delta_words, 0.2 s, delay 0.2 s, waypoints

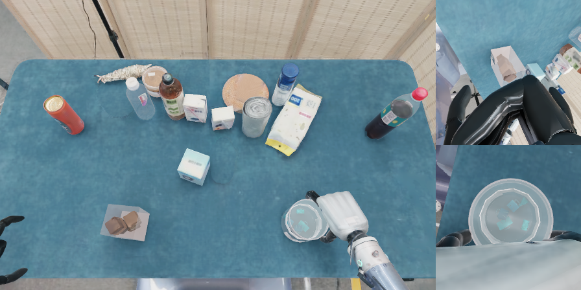R 249 749 94, -33 94 -8, -24 0 97, 94, tips -15 76 133, -22 157 138, -27 79 86, -39 82 70, -56 79 65. L -416 640 24, 55 76 35, -1 -41 91, 99, tips 14 73 134, 26 161 137, 30 80 88, 41 83 68, 58 79 64. Camera 846, 0 93 36, 100 0 0

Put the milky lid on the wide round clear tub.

R right 2 down 13 near 1 tipnear 2 tipleft 5 close 20t500500500i500499500r500500500l500500500 L right 1 away 1 tipaway 0 open 2t500500500i500500500m500500500
